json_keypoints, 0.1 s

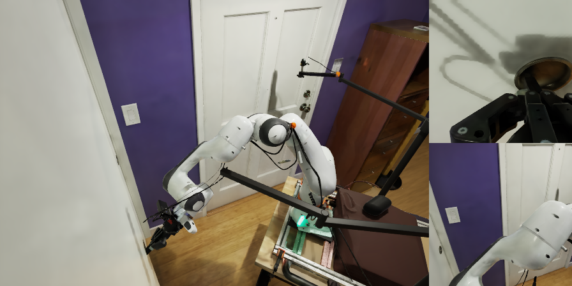R 511 568 172, 34 83 -44, 67 -54 -50, 0. Camera 50 852 1095, 38 -69 -62, -88 -48 0
{"arm": {"points": [470.4, 468.3, 225.7, 504.5, 573.2, 177.5, 518.1, 562.2, 167.3]}}

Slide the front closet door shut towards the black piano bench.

{"arm": {"points": [423.7, 507.7, 219.0, 453.7, 615.1, 173.5, 467.7, 604.8, 163.0]}}
